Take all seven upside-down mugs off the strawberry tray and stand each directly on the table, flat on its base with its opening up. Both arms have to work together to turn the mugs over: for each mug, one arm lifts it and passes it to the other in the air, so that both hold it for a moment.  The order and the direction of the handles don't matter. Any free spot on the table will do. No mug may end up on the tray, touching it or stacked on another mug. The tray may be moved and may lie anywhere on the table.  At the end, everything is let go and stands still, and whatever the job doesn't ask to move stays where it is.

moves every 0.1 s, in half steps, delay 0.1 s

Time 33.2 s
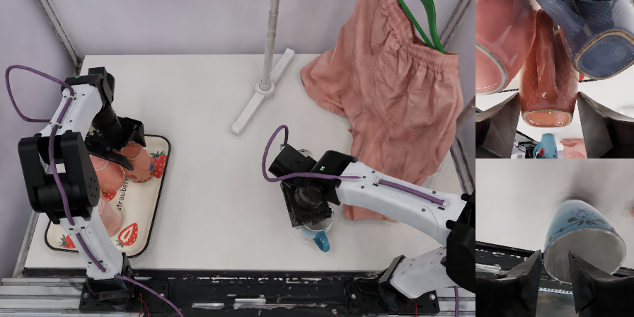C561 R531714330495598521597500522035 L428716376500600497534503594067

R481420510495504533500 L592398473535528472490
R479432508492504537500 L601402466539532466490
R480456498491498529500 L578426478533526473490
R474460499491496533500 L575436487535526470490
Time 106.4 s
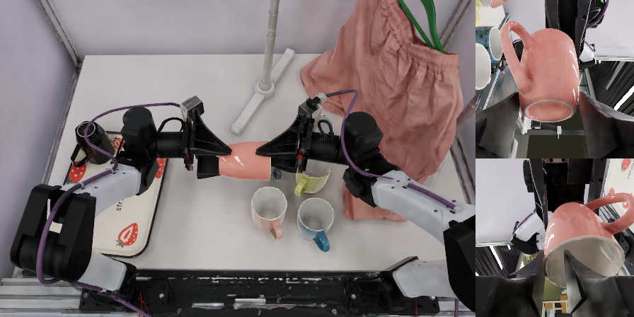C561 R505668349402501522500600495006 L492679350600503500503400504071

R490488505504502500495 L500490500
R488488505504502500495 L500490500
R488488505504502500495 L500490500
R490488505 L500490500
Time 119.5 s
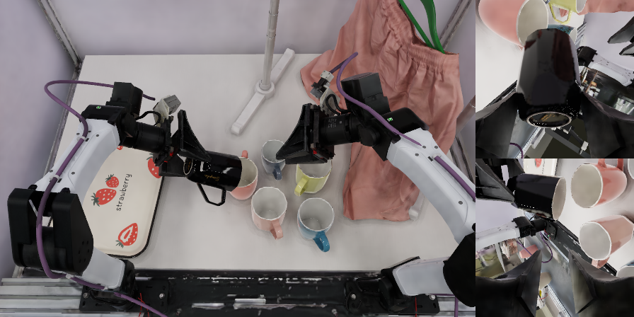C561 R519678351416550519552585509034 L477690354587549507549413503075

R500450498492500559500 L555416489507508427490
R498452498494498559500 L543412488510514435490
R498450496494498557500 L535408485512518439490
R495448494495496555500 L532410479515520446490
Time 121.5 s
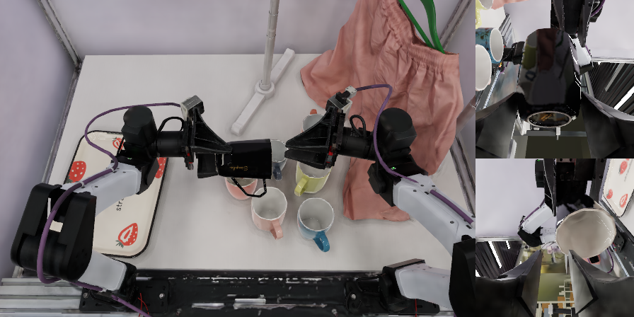C561 R520667350403501523500600497034 L492678350600502500502400503075

L500494498
L500494500
L500496502
L500496502
L500496502
L500496502
L500496502
L500496502
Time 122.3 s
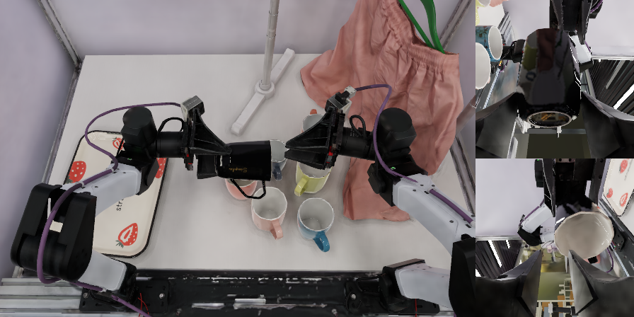C561 R520667350403501522500600497034 L492678350600502499502400502075

hold
hold
hold
hold
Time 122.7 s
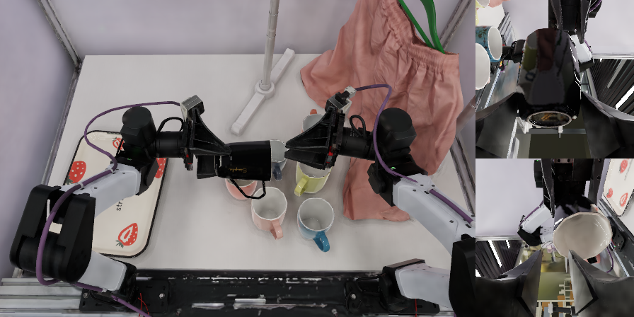C561 R520667350403501522500600497034 L492678350600502499502400501075

hold
hold
hold
R484502498
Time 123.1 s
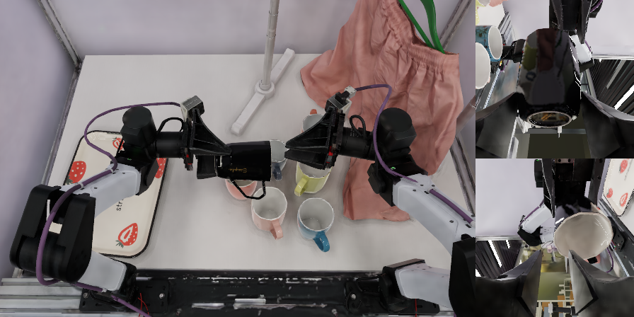C561 R520667350403501522500600497034 L492678350600502499502400502075

R467502495
R445502495
R432500499
R438496506
R449486513506506501500
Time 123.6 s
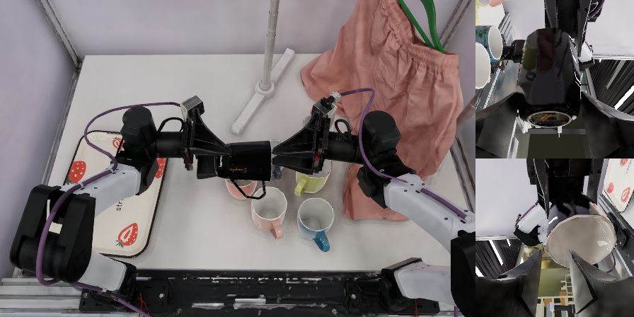C561 R511671347402503519502600493034 L492678350600502499502400502075

R464474518510508503500
R469470515511508505500
R477472512511506505500
R481472510511504505500
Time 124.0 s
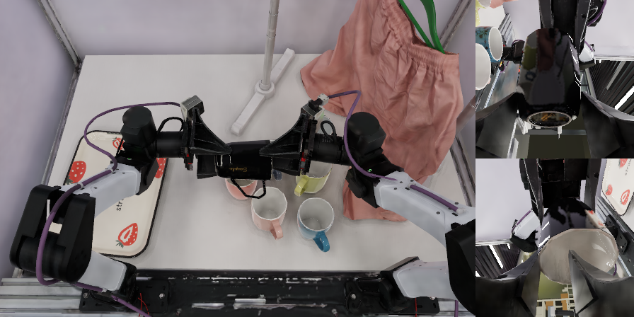C561 R507671349402504521503600493035 L492678350600502499502400502075

R485472510511504505466
R485470508509502505466
R488478505506502503478
R488496503500502500494 L500496498
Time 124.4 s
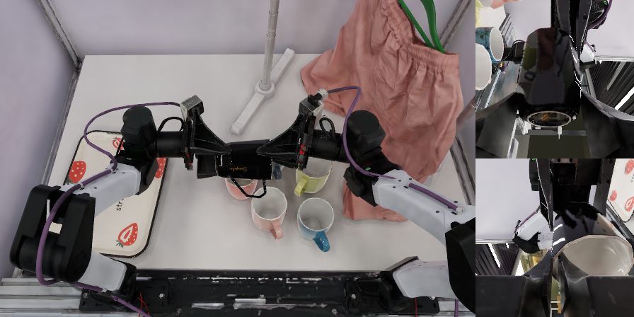C561 R506668349402501522500600497008 L492678350600503500503400502075

R488496503500502500494
R488496503500502500494
R488496503
R490496503
R490498503
R492498503
R494500503 L502500498500500500514
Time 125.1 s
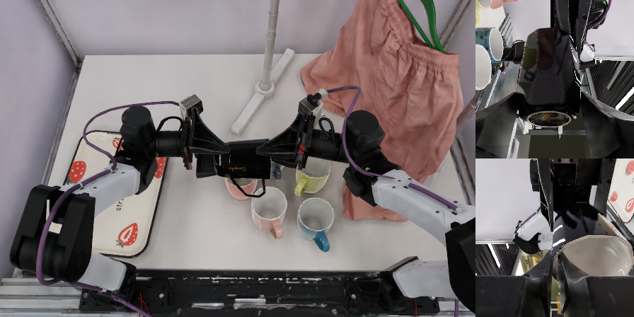C561 R505667349402500522500600498008 L491677351600502500502400501075

R494500503 L500500498500500500509
R506502501 L496500498500500500509
R522496502 L492502499
R552498495502498498494 L480502498
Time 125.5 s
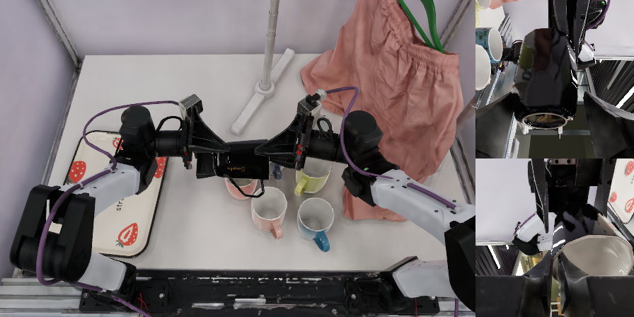C561 R505668350403501522500600497008 L491677351600502500502400501083

R579502488504498496494 L468502497
R585504484503498494494 L465502495
R558524456510490481494 L448504501496498500500
R523536429517480470494 L437510508492494501500
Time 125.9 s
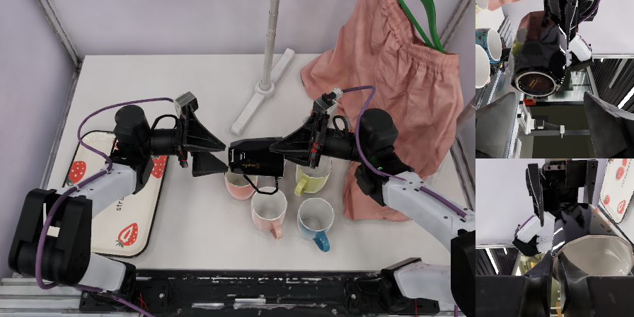C561 R515670352404506527505600496008 L488674351600500501500400497083

R482536419521472466494 L427514517488486503500
R456528426523472464494 L426518519486482503500
R447514447521476470494 L435518514486484501500
R440506466523482470494 L437522514484482502500
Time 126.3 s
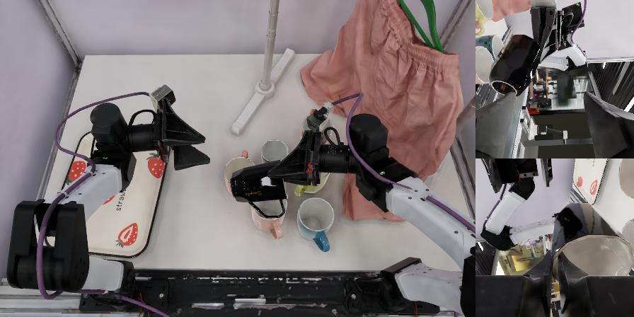C561 R508680339404525514526597502007 L477671355599500510501400493083

R440510480523486468494 L436526518482478500500
R448504487522490474494 L443528514480480500500
R446504487521490472494 L443526514480476500500
R445502489521490468494 L441530514478474498500
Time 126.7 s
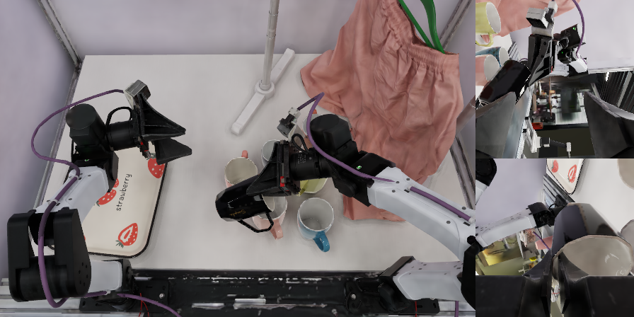C561 R499687335411544508545589509007 L468669358598500522502400491083

R455488496520492478494 L453534511476480498500
R455490494520492476494 L455540514476478496500
R461498494520492474494 L459544516474476497500
R455506492521492466494 L448542519475468494500
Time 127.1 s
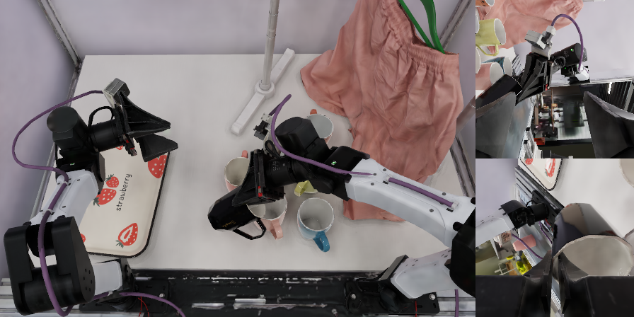C561 R492693332421562506562577517007 L461667360595500532503400490083

R450508485521488464494 L434542519475462494500
R463512488518488460494 L425542515475460494500
R471512493518490460494 L419542514475460492500
R478510498518492458494 L421544512475460490500
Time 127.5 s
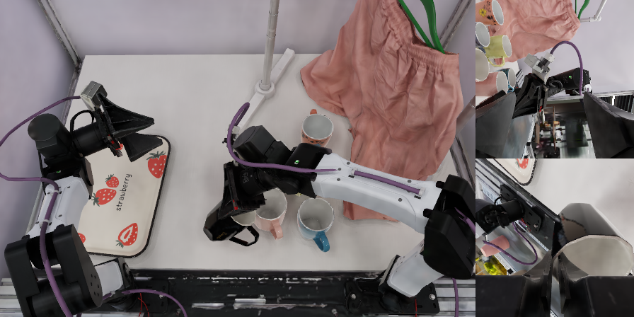C561 R484700327439579505577557529007 L450665362588499548505401490083

R481510496518492458494 L427550511475460488500
R485508495518492456494 L435550510473462487500
R490506497518492456494 L441548510475462486500
R500496502513496471494 L457546508475470486500
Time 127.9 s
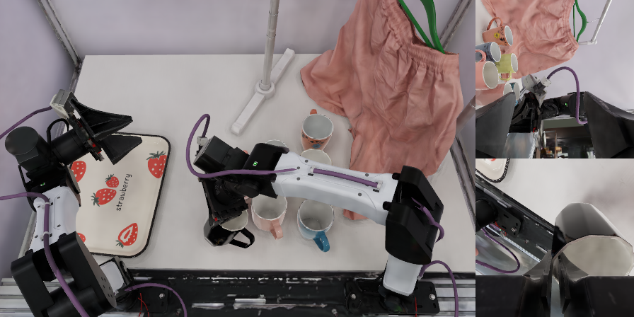C561 R479706324460591508585534539007 L440665363578499563507401490083

R506496503513498471494 L461550508474470484500
R512496503511498471494 L463552510474470482500
R505492506511498473494 L463556510474470482500
R502494504510498477494 L467554511474474482500
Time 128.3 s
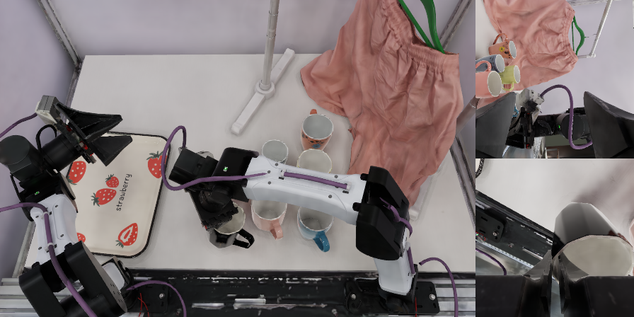C561 R477709323475596513588517544007 L436664363570498571507401491083

R512496503506500479494 L471552511474478482500
R515492505506500481494 L473554511474478482500
R513490507506500483494 L473556511474478482500
R509492507506500483494 L475558509474480482500
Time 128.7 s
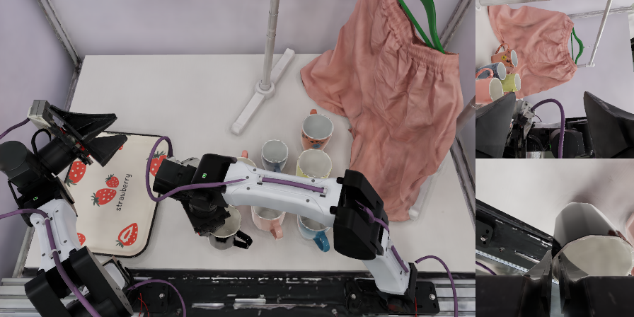C561 R477712322486598515588506547007 L434664363565498576508401491083

R511488505505500487494 L477558508476482482500
R513484507503502492494 L479558510474486482500
R517478508 L483560510474488482500
R515474511 L485556510476490484500
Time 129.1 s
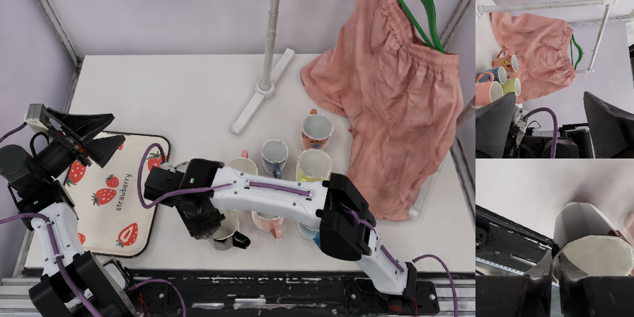C561 R477714322491598516587500549007 L433664363562498579507401492083

R511474511 L485554508478490484500
R509474511 L487554507478492484500
R509476511 L488550505479494486500
R505478510 L490534505483496490500
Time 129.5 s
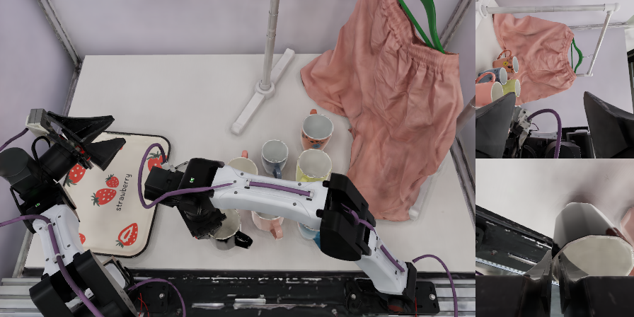C561 R477713322492598516587499549007 L432668363560499580503400497083

R505482506 L492522505489498493500
R503484506 L496516502494500497500
R501486506 L500508500
R500486504
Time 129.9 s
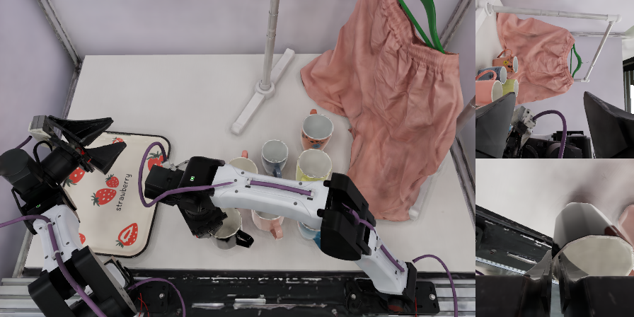C561 R478713322493598516588498548007 L431671364558502581499400503083

R498486500
R498488498 L502496498
R498494498 L502496498
L502496500
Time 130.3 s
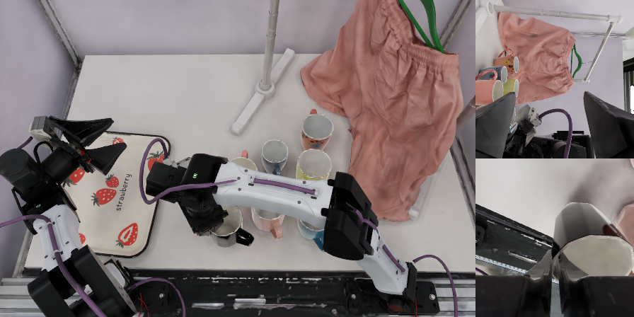C561 R478710323491598517588500548007 L431671364558502581499400503083

R498506498 L502496500
R498506498 L502496500
R498506500 L502496500
R498506500 L502496500
R498506500 L500496500
R500506500 L500496500
R500506500 L500496500
R500506500
R502516498
R502526496
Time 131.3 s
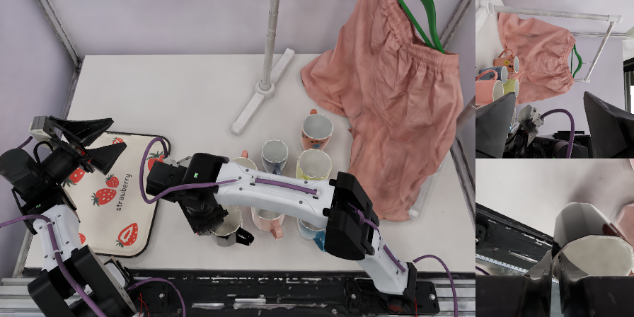C561 R478710323491598517588500548007 L431671364558502581500400503083

R502530496
R504532496
R502526498
R500520498
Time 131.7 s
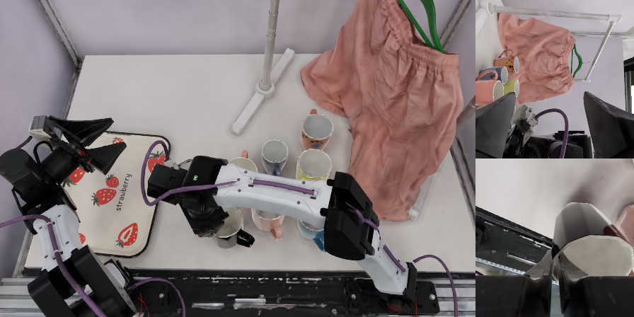C561 R478713323492598517588499547007 L431671364558502581500400502083

R500518498
R502518498
R504518498
R504516498
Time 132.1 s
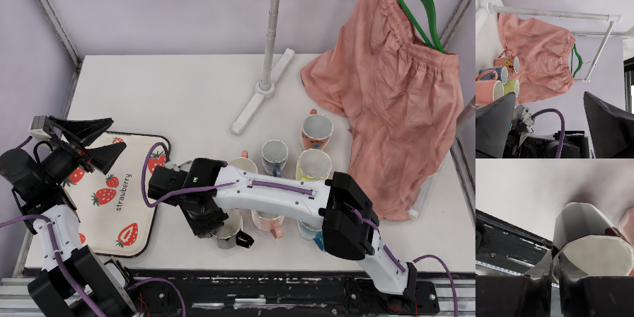C561 R478715323491598517588500547007 L431671364558502581500400502083

R502514498
R502514498
R504512498500500500528
R504512498500500500528
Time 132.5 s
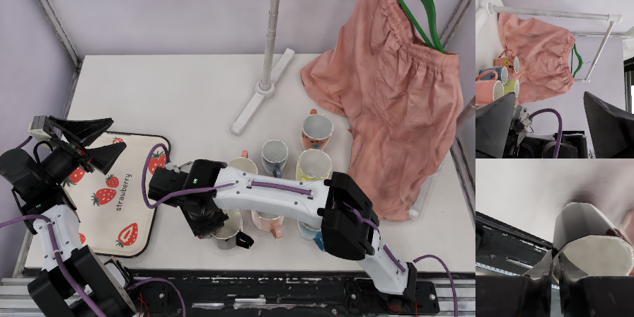C561 R478716323491598517588500547009 L431671364558502581500400502083

R506510497500500500525
R504512498
R506504495
R506494495
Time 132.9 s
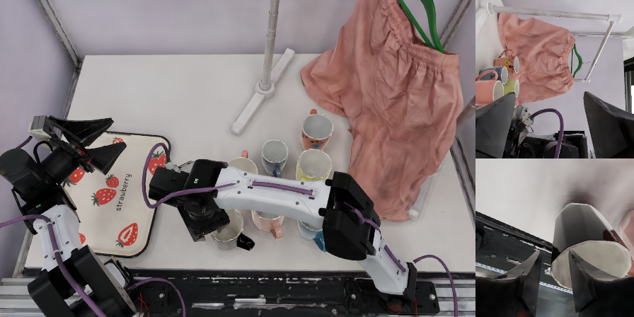C561 R478715323491598518588500547034 L431671364558502581500400502083

R506462495
R506432495
R510398495503500514540
R521388490507500525540
